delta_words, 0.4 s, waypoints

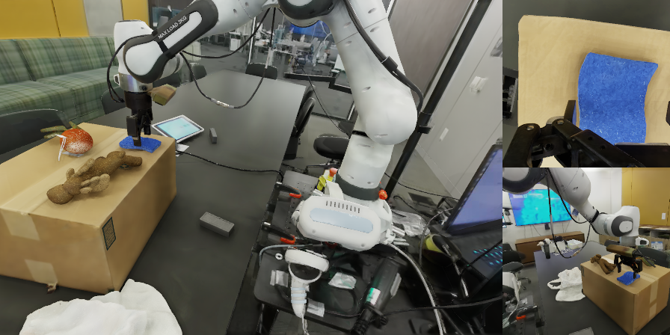R -309 397 745, 3 100 -2, 2 -2 -100, 84. Camera 685, 7 52 85, 99 -14 0

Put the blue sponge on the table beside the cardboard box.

R left 10 down 19 away 5 tipaway 1 tipleft 2 open 1
